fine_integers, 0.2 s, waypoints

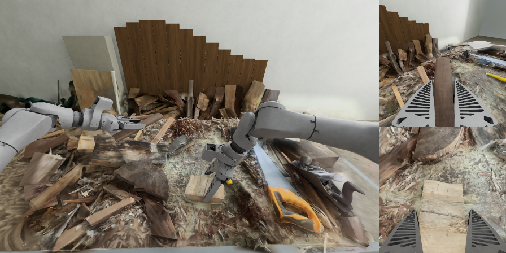R 288 -46 39, 5 37 -93, 99 -13 0, 118. L 514 267 208, 58 -68 -45, -76 -65 0, 47. Base. Camera -114 23 605, 83 0 -55, 0 -100 0
28824,-4615,3927,-21468,-18837,-4158,11798,51361,26707,20833,21442,-9782,13161,4716,0,0,0

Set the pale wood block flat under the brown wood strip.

28642,-4972,5389,-21422,-18830,-4073,11975,51354,26707,20822,21443,-9775,13157,420,0,0,0
